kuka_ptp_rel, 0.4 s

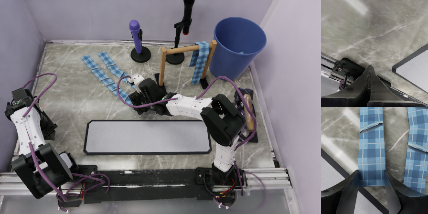R joints 49 107 64 -1 0 5, 307 50 62, 49 55 -67, 71 -70 -5, 44. L joints 34 61 44 -64 -2 -10, 125 389 92, 11 11 -99, 69 -72 0, 0. Camera -217 -6 980, 49 -4 -87, 1 -100 6

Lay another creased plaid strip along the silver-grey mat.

R: PTP_REL {A1 2.61, A2 -4.08, A3 2.55, A4 -1.37, A5 -2.75, A6 0.18}
R: GRIP(27.7)
